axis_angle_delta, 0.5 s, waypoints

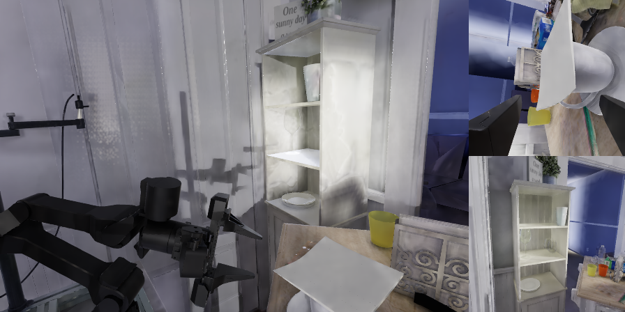R 216 -172 151, 76 -61 -23, -32 -4 -95, 64. Camera 8 -469 402, 51 84 -19, 85 -53 -5

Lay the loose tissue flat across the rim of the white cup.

position: -0.3 0.3 1.9; gripper: 6.9
